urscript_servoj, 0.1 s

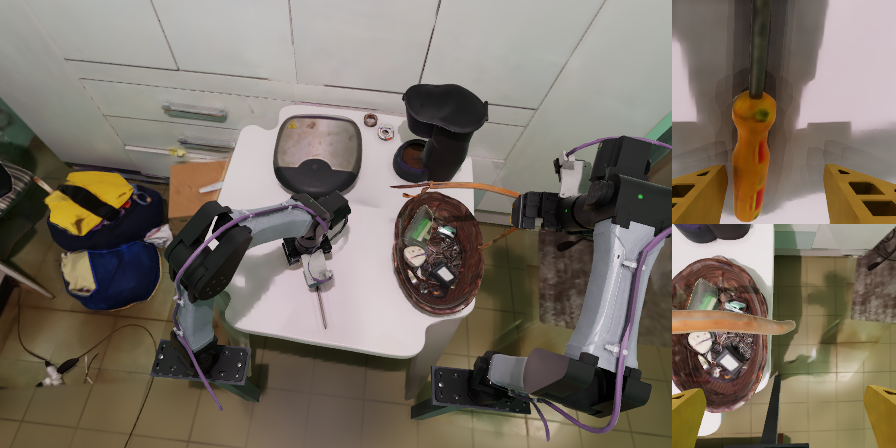R joints -14 78 98 -84 -6 -12, 273 -361 312, 44 0 -90, -1 -100 0, 93. L joints -40 111 71 -50 -9 113, 279 110 28, 10 12 -99, -45 89 6, 52. Camera -138 8 965, 48 3 -88, 9 -100 1
servoj([-0.2401, 1.3588, 1.7025, -1.4711, -0.1011, -0.2104]) # right
rq_move(0) # right
servoj([-0.7004, 1.9424, 1.2387, -0.8660, -0.1574, 1.9803]) # left
rq_move(111) # left

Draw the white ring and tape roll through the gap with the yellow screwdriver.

servoj([-0.7096, 1.9753, 1.1946, -0.7302, -0.1524, 1.9784]) # left
rq_move(117) # left
